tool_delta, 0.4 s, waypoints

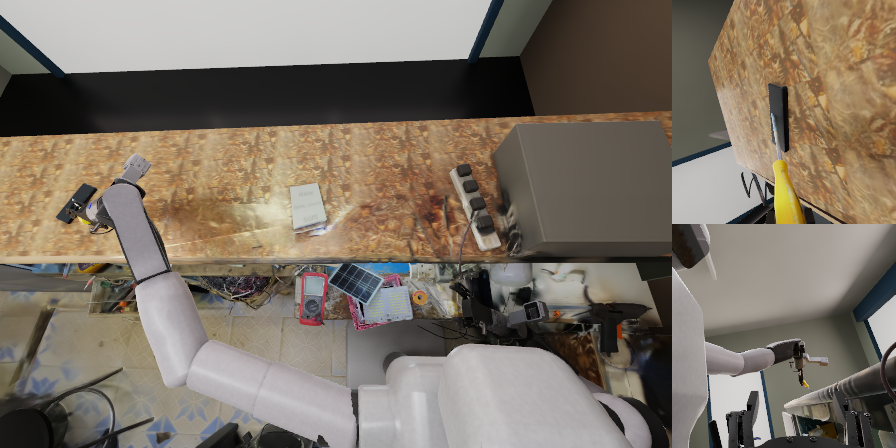R 248 744 68, -75 -63 21, 8 22 97, 70. L -670 645 271, -83 54 11, 50 82 -26, 29. Camera 1074, -5 94 35, 100 6 0

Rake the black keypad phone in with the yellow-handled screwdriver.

R500500500500500500501 L490520472500501501471
